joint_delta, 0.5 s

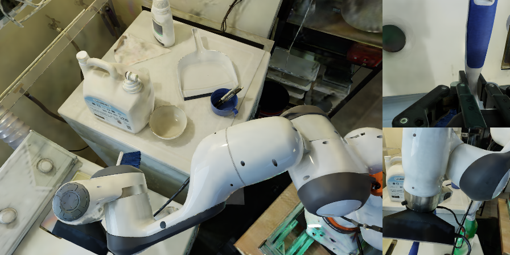R joints 35 36 21 -82 -26 121 129, 499 559 174, 20 -1 -98, 89 42 18, 16. Camera 222 453 969, 35 -30 -89, -65 -76 0

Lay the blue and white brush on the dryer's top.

R573646486691489454512484
